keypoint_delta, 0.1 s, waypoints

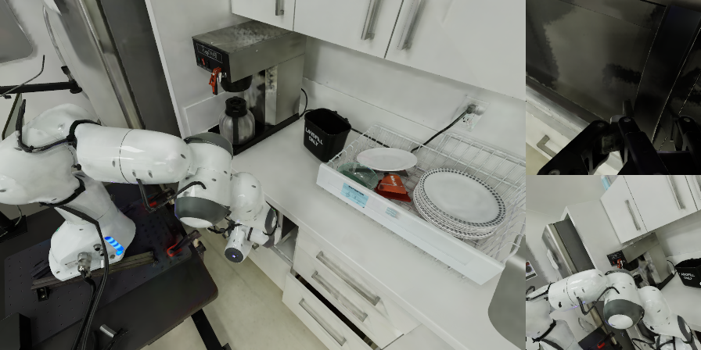R -29 985 724, 21 47 86, 97 -1 -23, 28. Camera 754, 0 71 71, 100 0 0

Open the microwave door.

R502509502525501494471502507
